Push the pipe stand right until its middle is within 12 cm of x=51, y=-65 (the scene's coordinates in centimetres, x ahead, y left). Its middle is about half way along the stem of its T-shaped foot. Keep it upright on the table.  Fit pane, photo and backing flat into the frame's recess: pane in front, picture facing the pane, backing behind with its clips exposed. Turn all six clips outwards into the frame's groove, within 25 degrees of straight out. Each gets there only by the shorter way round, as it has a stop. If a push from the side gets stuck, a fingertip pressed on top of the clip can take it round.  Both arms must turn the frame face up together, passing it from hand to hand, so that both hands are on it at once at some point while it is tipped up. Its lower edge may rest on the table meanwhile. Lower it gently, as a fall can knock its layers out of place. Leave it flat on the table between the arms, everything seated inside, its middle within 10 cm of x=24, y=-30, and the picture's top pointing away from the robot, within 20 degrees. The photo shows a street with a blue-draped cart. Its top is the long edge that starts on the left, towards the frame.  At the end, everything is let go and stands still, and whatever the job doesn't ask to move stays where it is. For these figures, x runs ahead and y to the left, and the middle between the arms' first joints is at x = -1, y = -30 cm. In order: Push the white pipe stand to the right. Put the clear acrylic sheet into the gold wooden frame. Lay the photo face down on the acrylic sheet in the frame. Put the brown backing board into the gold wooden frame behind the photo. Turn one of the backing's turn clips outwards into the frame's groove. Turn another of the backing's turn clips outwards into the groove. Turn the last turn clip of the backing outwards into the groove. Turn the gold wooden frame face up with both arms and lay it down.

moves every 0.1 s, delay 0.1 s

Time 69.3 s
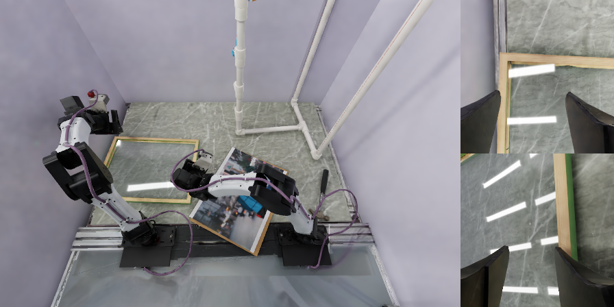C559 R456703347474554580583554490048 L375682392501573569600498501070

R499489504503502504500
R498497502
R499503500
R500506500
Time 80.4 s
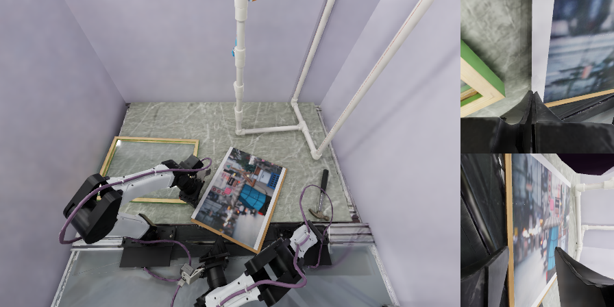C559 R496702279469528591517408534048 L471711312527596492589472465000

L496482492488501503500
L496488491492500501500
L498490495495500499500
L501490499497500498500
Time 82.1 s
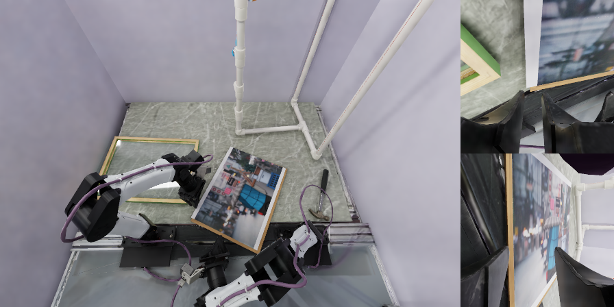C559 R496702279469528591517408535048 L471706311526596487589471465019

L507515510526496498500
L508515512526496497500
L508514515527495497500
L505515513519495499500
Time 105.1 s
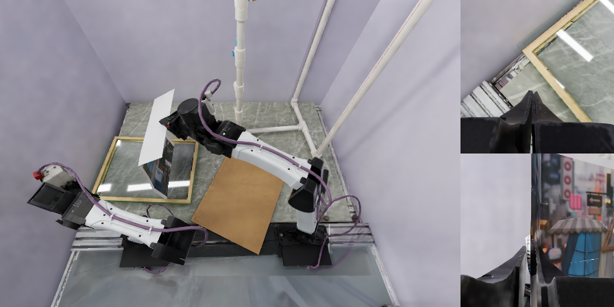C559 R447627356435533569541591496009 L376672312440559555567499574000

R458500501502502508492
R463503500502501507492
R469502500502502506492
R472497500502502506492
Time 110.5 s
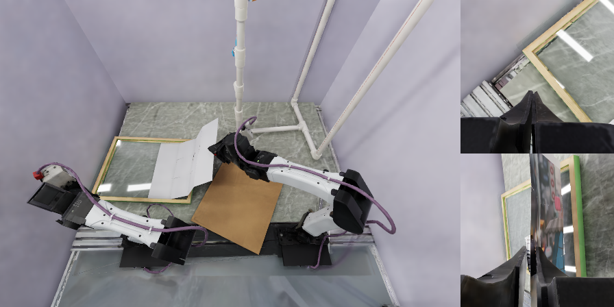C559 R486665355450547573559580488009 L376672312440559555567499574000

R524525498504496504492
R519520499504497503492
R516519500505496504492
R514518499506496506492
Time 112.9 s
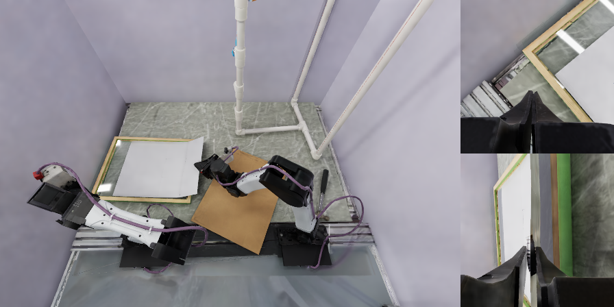C559 R466701356442536573546589493009 L376672312440559555567499574000

R484494502503500508492
R485494502503500508492
R486496501502500507492
R486496500502500507492
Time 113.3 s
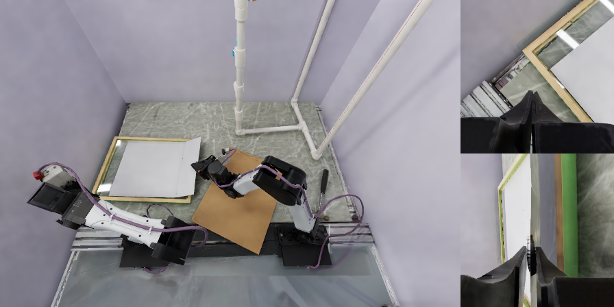C559 R462702356440533573542591493009 L376672312440559555567499574000

R487495500502500507492
R490494500502500506492
R493494500502500504492
R494494500502500503492
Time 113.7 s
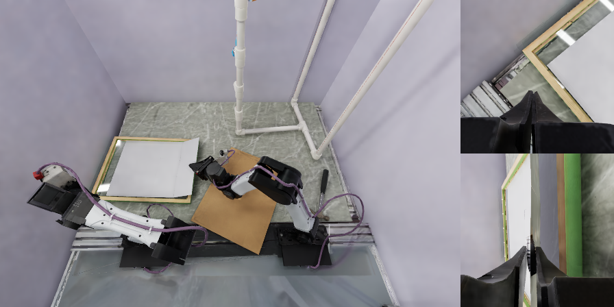C559 R460702356439530574539592494009 L376672312440559555567499574000

R495494500502500503492
R495494500502500503492
R496495500
R497497500
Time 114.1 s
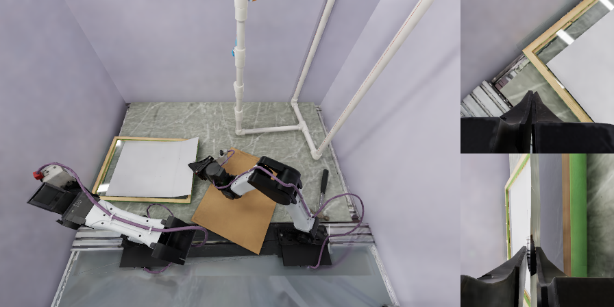C559 R459702356439529574537593494009 L376672312440559555567499574000

hold
hold
hold
hold
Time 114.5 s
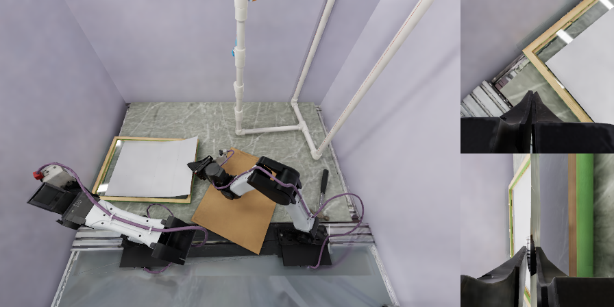C559 R459701356438527574535593496009 L376672312440559555567499574000

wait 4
R492505500500500501492
R483508500500500504492
R475511500500500506492
R472510499500500507492
R481503499500500506492
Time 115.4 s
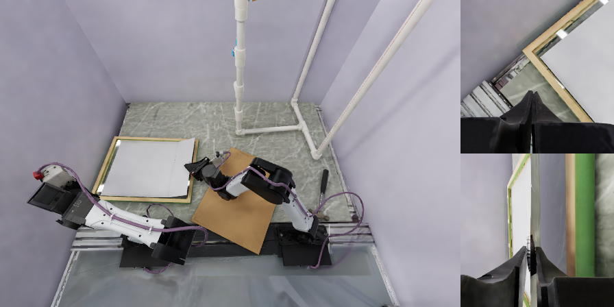C559 R454704356438526574534594495009 L376672312440559555567499574000

R489497500500500504492
R496492500500500504514
R498490500501499504511
R499489500500500502519
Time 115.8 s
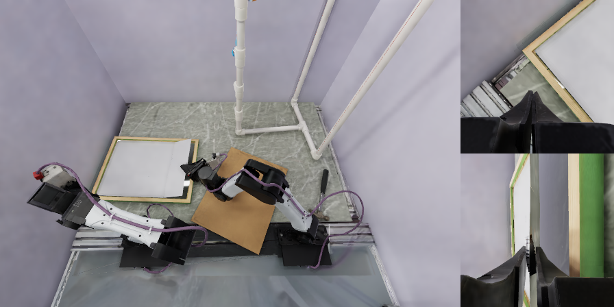C559 R450705356437524574530595495014 L376672312440559555567499574000

R500488500500500500509
R505490500497501494513
R510489500495502489507
R517488499493504484511
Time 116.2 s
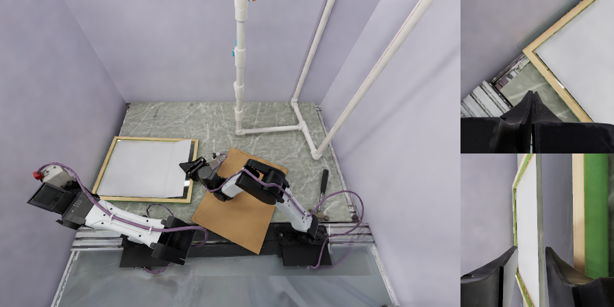C559 R450704357438524575530595494031 L376672312440559555567499574000

R522488499493505482507
R519489499495504486505
R520483499496504488506
R521477499497504489505
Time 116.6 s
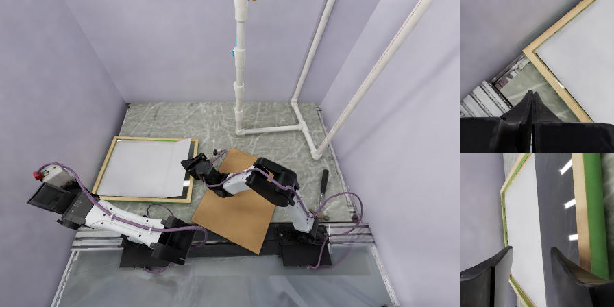C559 R454701357444535575541590489041 L376672312440559555567499574000

R518479499498504492500
R513479500499503495500
R509487500500502497500
R507496499499500497500
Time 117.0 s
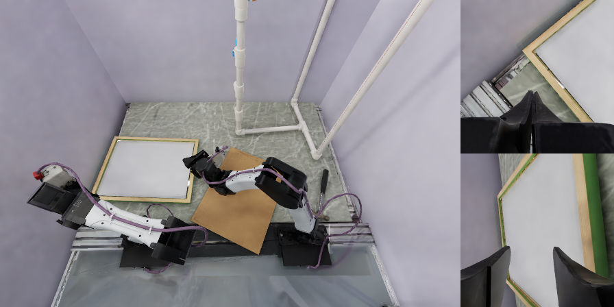C559 R457696357449539577546588486045 L376672312440559555567499574000

R506496499
R505494499
R504494499
R503493498
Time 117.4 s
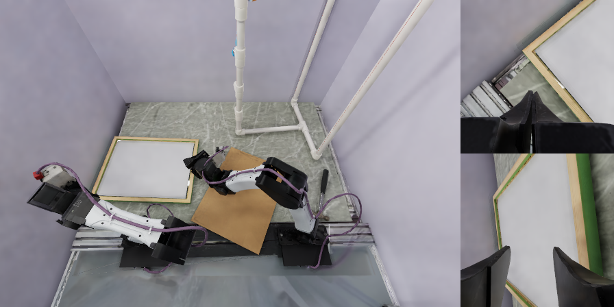C559 R458697357450541577547587485045 L376672312440559555567499574000

R502495499
R502500498
R501505498
R501507498
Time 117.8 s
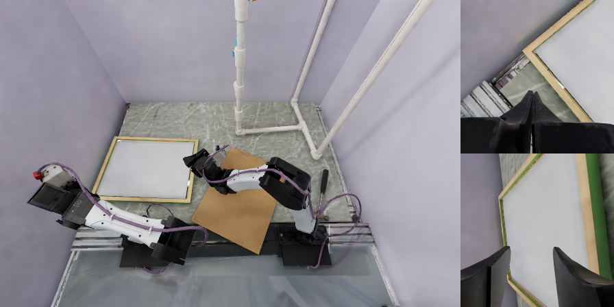C559 R458694357450539577546587486045 L376672312440559555567499574000

R501506498
R501506499
R500505498
R500504499
R500503499
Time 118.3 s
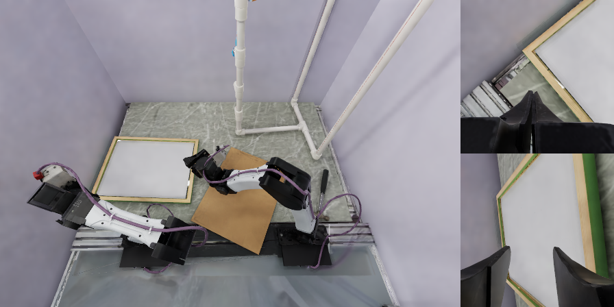C559 R458695356450540576547587485045 L376672312440559555567499574000

R500503500
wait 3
R498491489502499497500 L500497502499505498500
R496481478505497494500 L500494503498510496500
R495473471507496492500 L501491504497515494500
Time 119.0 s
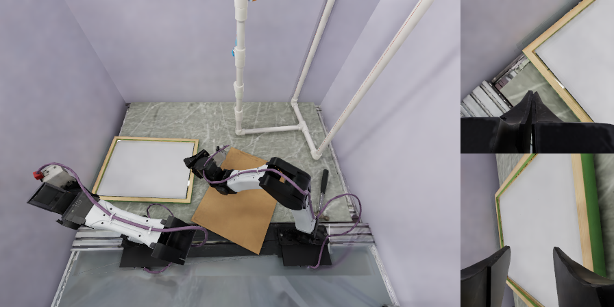C559 R458695355449541576549586486045 L376672312441559555568498574000

R496467461509494490500 L501490510495518493500
R499468459510494487500 L504492517495520493500
R503477465509496486500 L507495520495519493500
R508486465510497482500 L510498526494520492500
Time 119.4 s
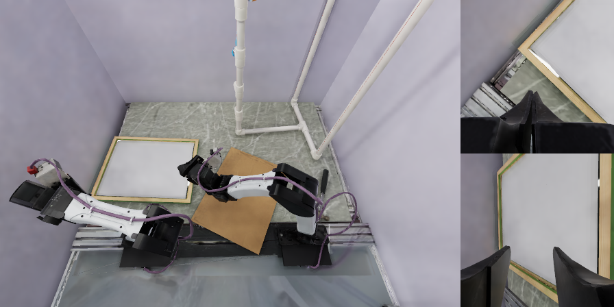C559 R455688342445540574556583497045 L374671313454567558576496565000

R510490464511496480500 L512500529493521492500
R510490472510498483500 L511497526495518494500
R512487470511497483505 L512500529493518495500
R514486469512496482505 L515502532492519495500
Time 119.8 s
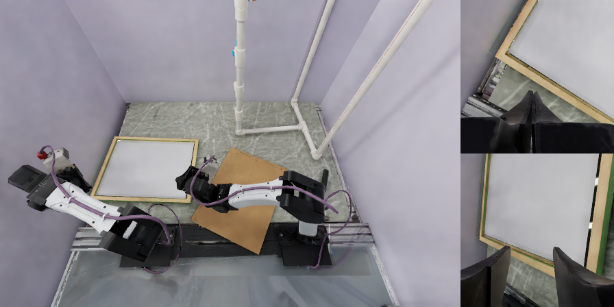C559 R457687330446543572569572508045 L377673322472574561587493549000

R513487478510498485500 L513500527493516496500
R513487477510497485500 L515502528493515497500
R515488479511498485500 L517503527493514498500
R514488481511498486500 L517502528493514498500
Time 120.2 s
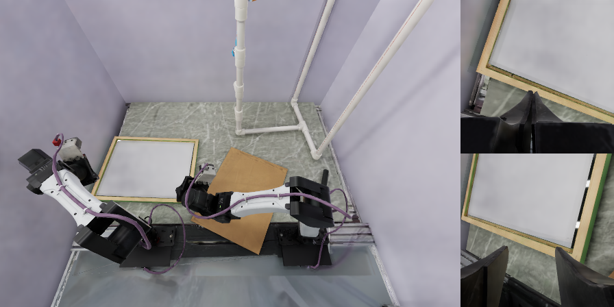C559 R460687321448546572578559519049 L381675331486579560594491534000

R513486479511497487500 L522503532493515498500
R514485480511497487500 L522503530493513499500
R515486482512497487500 L526503532493514499500
R515486483512497487500 L529503533494514500500
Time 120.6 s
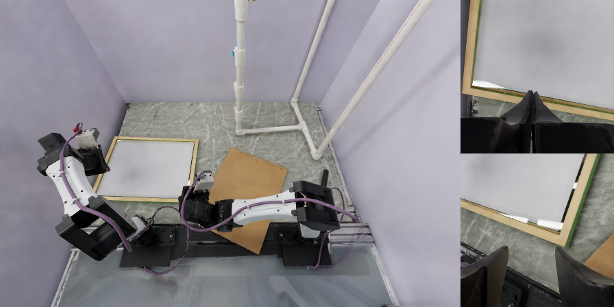C559 R464688313449547572584546529049 L389678341498583555598491517000

R515486484512497487500 L529503532495513500500
R516487485513497487500 L530504531495512500500
R513487491511499490500 L521500524497508501500
R513486492511499491505 L521500524498507501500
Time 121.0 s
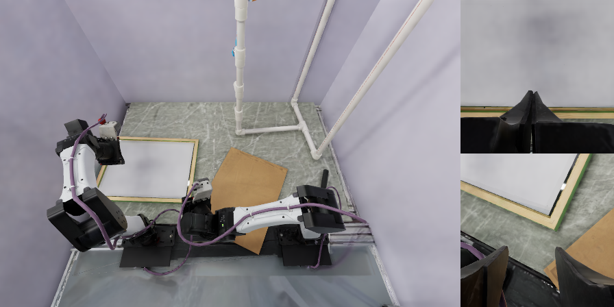C559 R468688306450548572586532539049 L399681351508587549600491500000

R513487492511499490505 L523500525499508502500
R515487489512498489500 L530501530499510502500
R512486491510499492500 L524499526500508502500
R512485492510499492500 L524500525500507502500
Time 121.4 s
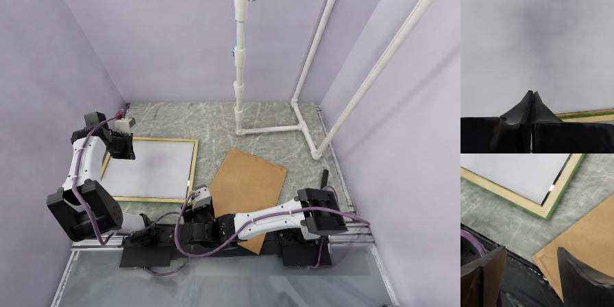C559 R471689302451548573587519546054 L408683357513589545599491489000

R512485494511499491500 L526500524500507502500
R513485492513498490500 L533501528500509502500
R510484494511499493500 L528500524500508501500
R511486494511498492500 L527500522500507502500
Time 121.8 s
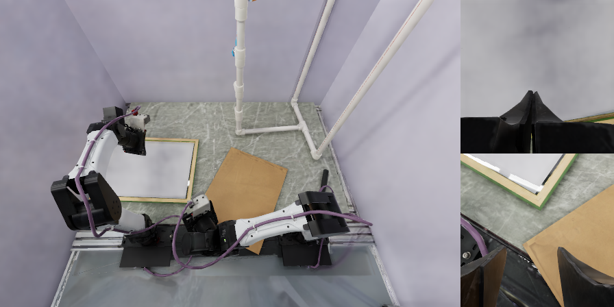C559 R475690298452548573585506552054 L418685363516590541597492479000

R511486495512498491500 L528499522500507502500
R513487493513498490500 L535501525500509502500
R510487495511499492500 L530500521501508501500
R510487496512499492500 L530502519501507501500
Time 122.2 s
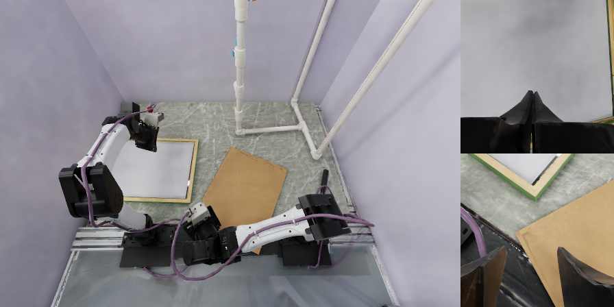C559 R478690294452547574582494557054 L427687368519591537595493469000

R510489497513498491500 L530501518501507502500
R512491495514497490500 L538501522501508502500
R510492496512498492500 L533500519501507502500
R511494497513498491500 L533502517501507502500
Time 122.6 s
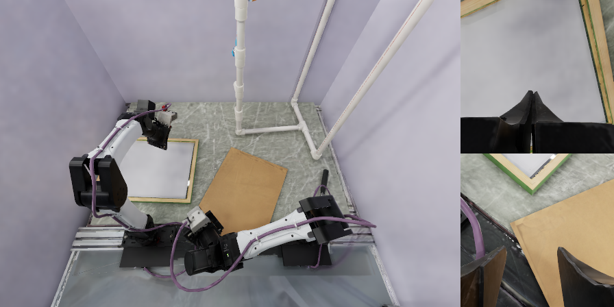C559 R480690292452546575578483560054 L438689372522591534591493460000

R512496498514499489500 L532502516501507502500
R513498497515498487500 L539502518501508502500
R511498498513499489500 L533501515501507501500
R510499498514498489500 L534502513501507501500
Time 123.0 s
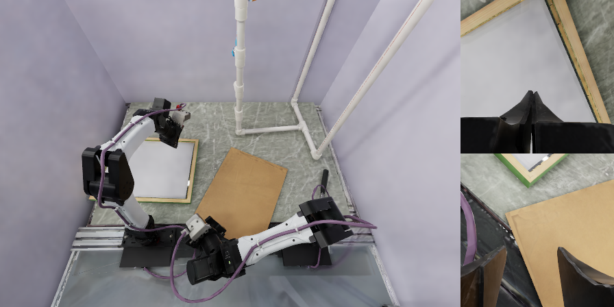C559 R484690289452545576573472562054 L448692375523592531587495451000

R509497498514498489500 L534502513501507501500
R509498496516497488500 L541503515501508502500
R508497498514498490500 L535503512501507501500
R508497499515498490505 L536504509501507501500
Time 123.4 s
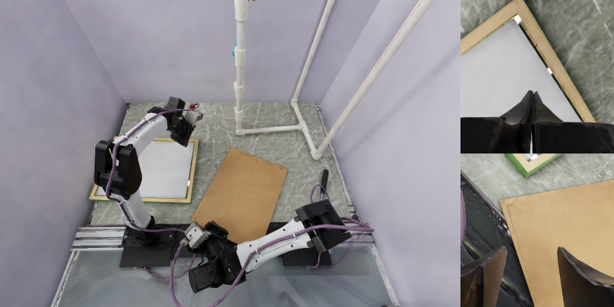C559 R486692287453544577566460563054 L459694378525592529582495443000

R508496499515498490505 L535503509501507501500
R509498498517497489500 L541503512502508502500
R507497498514497491500 L535503509501507502500
R506497498515497491500 L536505505500507502500
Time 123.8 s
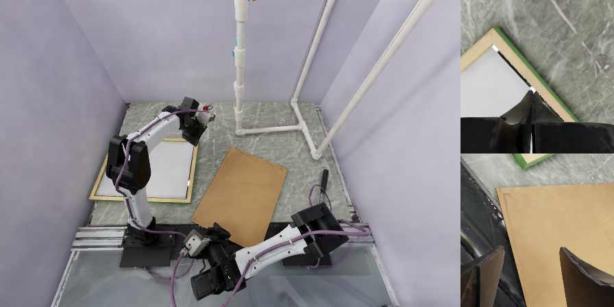C559 R489694286454542578558448562058 L470696381527593527577497436000

R507497499516497490500 L536506505500507502500
R509499498517497489500 L542506506500508502500
R507498499515497490500 L533506502499507502500
R506497499515497491500 L534507498499507502500
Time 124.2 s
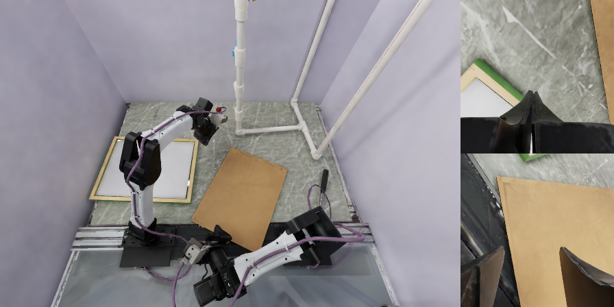C559 R491696284454540579550438561058 L482699383528592526571498429000

R505496500516497491500 L533508497498507503500
R506499499518496489500 L540508499499509503500
R505498499516497491500 L533507498499508503500
R505498499516497491500 L532510495498508504500
